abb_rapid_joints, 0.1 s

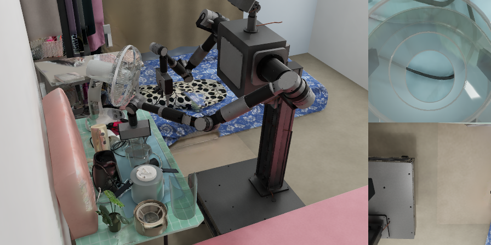R joints 118 -69 -99 -118 36 139 24, 308 -342 172, 0 0 -100, 3 -100 0, 82. L joints -138 -115 146 -40 -46 75 49, 535 -111 93, -12 -35 -93, -98 18 6, 68. Camera 881 1532 1353, -28 -78 -56, -94 34 0
T_ROB_R: MoveAbsJ [117.7,-69.2,-99.0,-118.0,35.5,138.7,24.3], vmax, fine, tool0;
T_ROB_R: g_MoveTo 82.0;
T_ROB_L: MoveAbsJ [-137.6,-114.8,146.3,-39.6,-45.8,74.6,48.7], vmax, fine, tool0;
T_ROB_L: g_MoveTo 67.7;

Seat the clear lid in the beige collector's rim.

T_ROB_L: MoveAbsJ [-137.9,-113.0,146.1,-45.1,-46.4,77.3,46.1], vmax, fine, tool0;
T_ROB_L: g_MoveTo 50.0;
